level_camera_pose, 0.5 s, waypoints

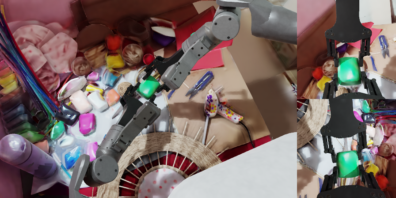R 14 703 345, -62 75 -21, -72 -45 52, 44. L -10 718 321, 39 28 88, 77 43 -48, 49. Camera 832, 0 92 39, 100 0 0
R503676336438575479428455552044 L497680330539528588577543452049

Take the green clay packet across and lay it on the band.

R503676336438576479428455552020 L495678325539527588576544453069
